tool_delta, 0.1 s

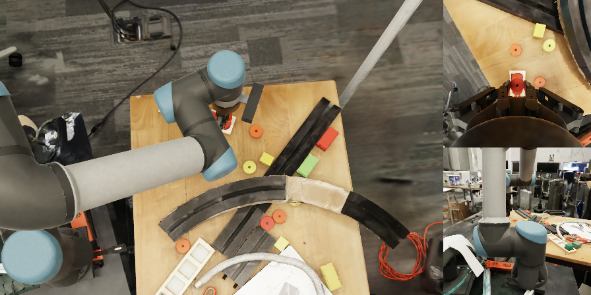R 14 1097 377, 0 100 1, -32 1 -95, 34. Camera 1181, 0 97 25, 100 0 0

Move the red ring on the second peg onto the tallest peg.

R499501505500500500466
